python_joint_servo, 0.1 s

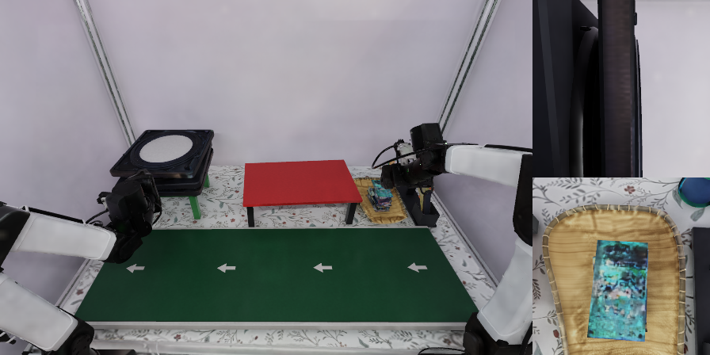R joints 3 99 73 -25 0 0, 459 -374 149, 63 3 -77, 5 -100 0, 80. L joints -21 83 26 55 -38 -91, 390 355 213, 96 28 -2, 2 1 100, 48. Camera -200 -4 667, 80 3 -60, 2 -100 -2
right.servo_j([0.048, 1.733, 1.268, -0.431, -0.001, 0.001])
right.gripper.move(0.080)
left.servo_j([-0.371, 1.455, 0.459, 0.957, -0.669, -1.592])
left.gripper.move(0.048)

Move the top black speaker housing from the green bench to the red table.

right.gripper.move(0.079)
left.servo_j([-0.289, 1.460, 0.459, 0.978, -0.471, -1.587])
left.gripper.move(0.047)
